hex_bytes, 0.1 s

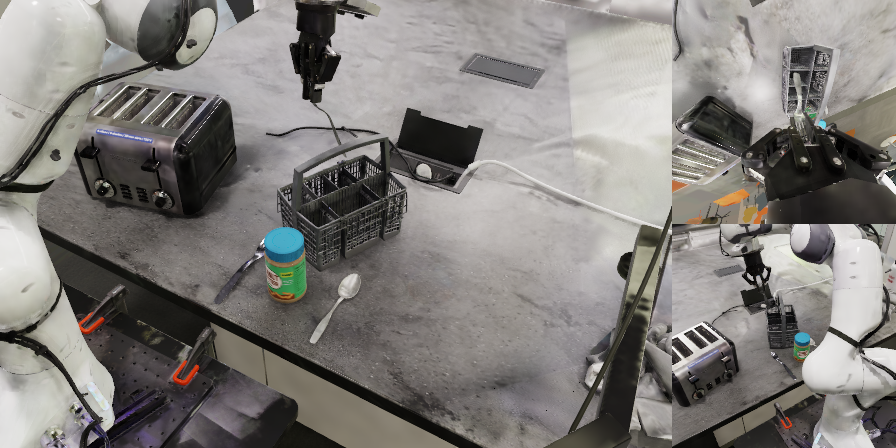R -43 580 1037, -6 96 -29, 58 -20 -79, 23. Camera 870, 0 66 75, 100 0 0

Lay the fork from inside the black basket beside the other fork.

7577AB81F8067F787CFF8
